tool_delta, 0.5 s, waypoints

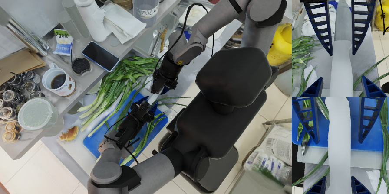R 69 822 253, -22 93 -30, -81 1 59, 30. L 29 826 199, 54 39 75, 81 1 -58, 47. Camera 1019, 0 97 26, 100 0 0

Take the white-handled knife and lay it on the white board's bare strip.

R500500500500500500470 L501501504500500499453
